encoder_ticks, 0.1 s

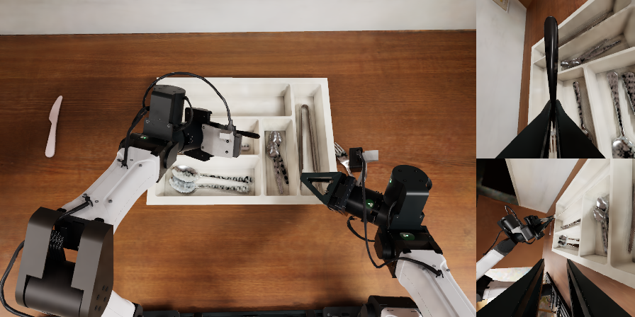R joints -2 62 19 13 -57 48, 269 -116 159, 51 82 -27, 9 -37 -93, 33. L joints -16 97 60 -8 31 82, 401 50 127, 43 -66 -62, -78 7 -62, 6. Camera 30 35 886, 37 -2 -93, -2 -100 1
2023,2754,2265,2198,1400,2597,33,1867,3147,2733,1954,2396,2976,6

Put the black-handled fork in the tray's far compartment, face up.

1964,2693,2336,1917,1558,2262,34,1820,3303,3026,1682,2141,2896,0
